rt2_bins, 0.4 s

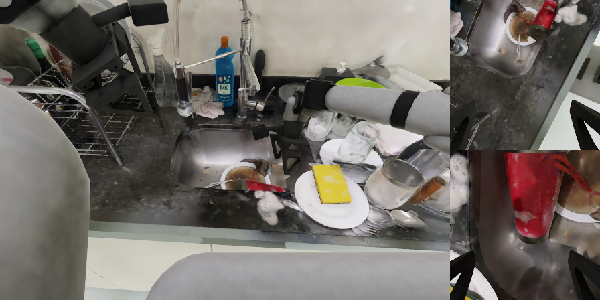R 490 -104 29, -34 13 -93, 94 10 -33, 89. L 376 200 337, 30 -35 -89, -91 -37 -17, 89. Base. Camera 62 60 529, 69 1 -72, 0 -100 -1

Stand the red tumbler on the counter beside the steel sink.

0 134 135 108 130 133 130 2 128 128 128 128 128 128 3 128 128 128
